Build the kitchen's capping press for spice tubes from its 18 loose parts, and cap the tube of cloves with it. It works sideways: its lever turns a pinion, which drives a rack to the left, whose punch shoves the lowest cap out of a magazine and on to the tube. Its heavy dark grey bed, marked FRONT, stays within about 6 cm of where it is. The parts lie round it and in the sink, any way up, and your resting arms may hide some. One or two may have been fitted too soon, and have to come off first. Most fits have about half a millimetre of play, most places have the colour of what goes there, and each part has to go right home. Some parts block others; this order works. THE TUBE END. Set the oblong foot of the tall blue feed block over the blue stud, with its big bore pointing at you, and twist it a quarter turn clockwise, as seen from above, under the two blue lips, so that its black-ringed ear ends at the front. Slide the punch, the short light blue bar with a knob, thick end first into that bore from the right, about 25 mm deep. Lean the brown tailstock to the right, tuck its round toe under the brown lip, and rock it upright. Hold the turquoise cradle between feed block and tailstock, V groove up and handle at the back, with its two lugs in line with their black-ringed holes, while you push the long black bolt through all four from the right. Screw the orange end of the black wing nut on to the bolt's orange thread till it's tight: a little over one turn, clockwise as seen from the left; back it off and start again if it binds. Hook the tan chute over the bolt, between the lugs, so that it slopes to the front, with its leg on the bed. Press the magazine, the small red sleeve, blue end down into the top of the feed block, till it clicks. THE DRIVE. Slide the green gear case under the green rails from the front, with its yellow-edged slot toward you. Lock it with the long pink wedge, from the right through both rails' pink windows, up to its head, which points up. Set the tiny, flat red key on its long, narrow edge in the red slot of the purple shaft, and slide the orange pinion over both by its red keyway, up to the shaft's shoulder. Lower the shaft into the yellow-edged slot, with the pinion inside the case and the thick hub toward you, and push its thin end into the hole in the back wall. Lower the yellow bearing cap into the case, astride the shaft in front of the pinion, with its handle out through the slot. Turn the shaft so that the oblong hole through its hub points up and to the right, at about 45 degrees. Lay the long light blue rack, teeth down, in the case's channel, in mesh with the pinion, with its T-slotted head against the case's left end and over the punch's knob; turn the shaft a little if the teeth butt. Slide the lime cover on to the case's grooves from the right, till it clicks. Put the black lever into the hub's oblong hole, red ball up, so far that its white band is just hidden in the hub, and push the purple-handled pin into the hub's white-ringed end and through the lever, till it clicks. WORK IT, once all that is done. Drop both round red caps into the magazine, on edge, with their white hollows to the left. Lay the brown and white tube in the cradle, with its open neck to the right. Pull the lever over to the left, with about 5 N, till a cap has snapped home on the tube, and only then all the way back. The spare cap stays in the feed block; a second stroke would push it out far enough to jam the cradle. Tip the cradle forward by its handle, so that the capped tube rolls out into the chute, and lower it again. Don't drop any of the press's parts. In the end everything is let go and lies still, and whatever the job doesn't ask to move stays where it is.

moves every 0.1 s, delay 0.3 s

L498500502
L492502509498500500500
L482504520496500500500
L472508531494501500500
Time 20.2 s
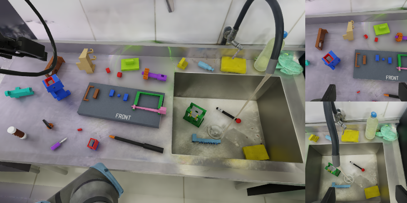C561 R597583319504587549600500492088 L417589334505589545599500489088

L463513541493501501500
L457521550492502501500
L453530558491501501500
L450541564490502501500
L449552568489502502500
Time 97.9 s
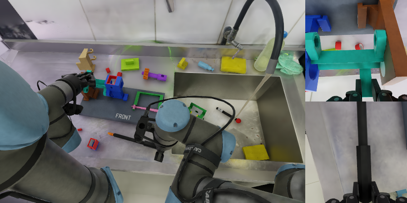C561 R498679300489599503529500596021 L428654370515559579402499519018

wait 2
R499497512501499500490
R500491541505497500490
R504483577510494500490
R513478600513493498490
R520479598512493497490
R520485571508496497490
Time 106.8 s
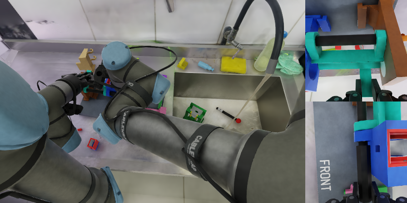C561 R465669351491598519520483596021 L427654370515559579402499519018

R495500501500501501490
R496500500
R498500500
hold
hold
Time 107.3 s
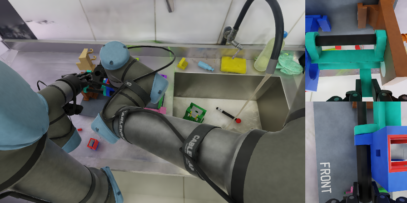C561 R463669351490598519520483596021 L428654370515559579402500519018

hold
L500500500500500500514
L500500500500500500509
L500500500500500500509
hold
hold
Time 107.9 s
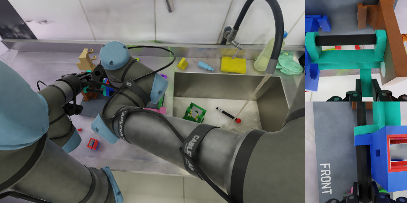C561 R463669351490598519521483596021 L428654370515559580402499519025

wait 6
L499497496
L498493491
L498493491
L499493490
L499493490
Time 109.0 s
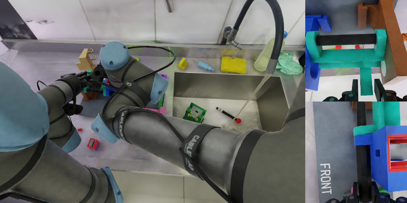C561 R463669351490598519521483596021 L427653369515559579402499519026

L499490486
L499490487
L499491488
L499491489
L499491488
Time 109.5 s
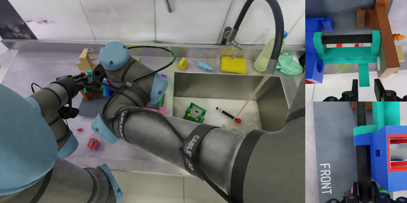C561 R463669351490598519521483596021 L426650364515559579402499519026

L499490487
L498490487
L499492489
L499492489
L499491488
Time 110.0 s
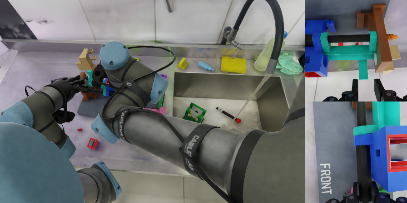C561 R463669351490598519521483596021 L425646358515559579402499519026

L499492491
L500496496
hold
hold
hold
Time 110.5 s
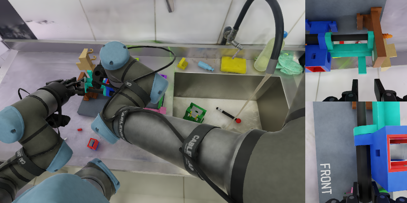C561 R463669351490598519521483596021 L424642354515559579402499519026

L496504500498499498500
L483514500492493495500
L464527499483484490500
L448539494475476487500
L439546486469471485500
L436550475465467485500
L437547466463465486500
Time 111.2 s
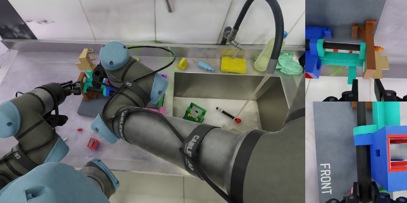C561 R463669351490598519521483596021 L414651354509571570401511502026

L443541457463466489500
L450531454465470493500
L459522456469475496500
L469513464475481498500
L481507476485488499500
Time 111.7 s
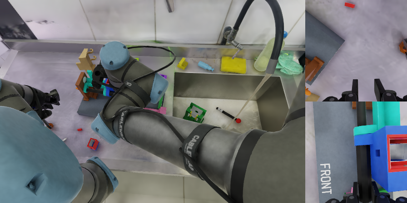C561 R463669351490598519521483596021 L387671338501597523418514444026

L492502489493494500500
L498500498
hold
hold
hold
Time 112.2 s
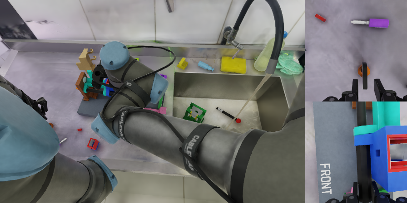C561 R463669351490598519521483596021 L379674328500600500430500428026

hold
L500506500
L500512500500501500500
L500517500
L500517499
L500517499
L501513499
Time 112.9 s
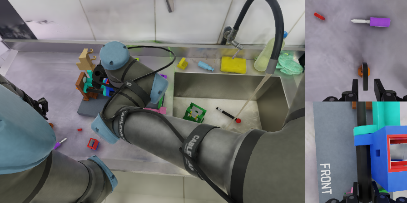C561 R463669351490598519521483596021 L379677328500600500430500429026

L500510500
L500509499
L500508499
L501506499
L500503500
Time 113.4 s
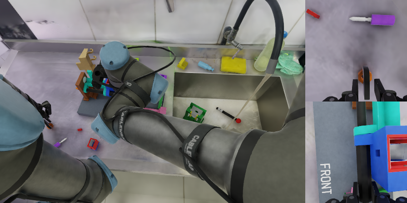C561 R463669351490598519521483596021 L379683328500600500430500429026

L500503499
L500502499500500500474
L501502499500500500474
L500501500500500500474
L500501500500500500491
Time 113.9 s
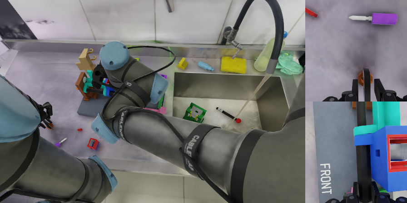C561 R463669351490598519521483596021 L379685328500600500429500429026

L501501499500500500492
L501501499500500500492
L501501499500500500492
hold
hold
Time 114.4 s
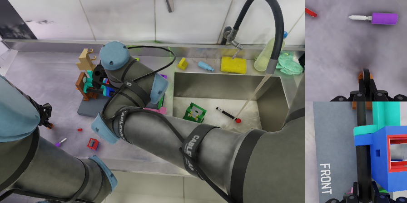C561 R463669351490598519521483596021 L379685328500600500430500429008

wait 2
L501495499
L501490499
L500485500
L499484501
L499483501
L500487500
L500488500
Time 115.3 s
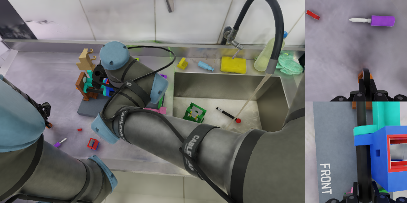C561 R463669351490598519521483596021 L379681328500600500430500429008

L500488500
L499490501
L500495500
hold
hold
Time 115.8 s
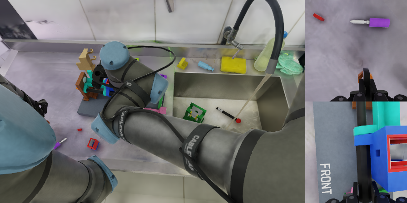C561 R463669351490598519521483596021 L379676328500600500430500429008

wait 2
L500500500500499499492
L501501502499496497492
L503503504497492493492
L504504507494487490492
L506504509492483487492
L507504511490479485492
L509503511487477483492
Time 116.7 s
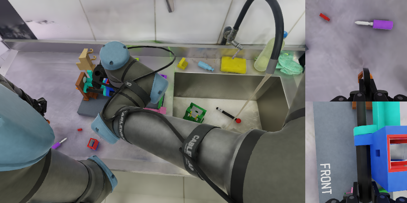C561 R463669351490598519521483596021 L380676329507600497436502423008

L509502512484474482492
L510499513481472482492
L511497514478470482492
L511494514475470482492
L510492515472470483492
